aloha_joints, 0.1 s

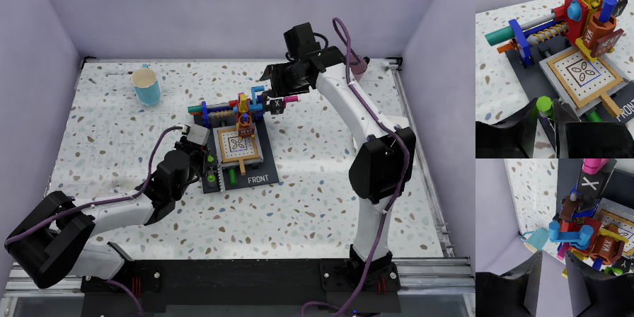R joints 22 114 112 -54 -3 99, 463 -72 206, 49 25 -83, -83 -16 -54, 32. L joints -41 77 25 36 -20 -5, 319 100 113, 90 -34 -28, -35 -94 -1, 18. Camera -168 10 949, 48 0 -88, -1 -100 0
[-0.719, 1.352, 0.433, 0.627, -0.341, -0.088, 0.21, 0.375, 1.996, 1.963, -0.948, -0.047, 1.726, 0.38]

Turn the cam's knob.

[-0.719, 1.352, 0.433, 0.627, -0.341, -0.088, 0.00, 0.384, 2.007, 1.944, -0.918, 0.010, 1.750, 0.38]
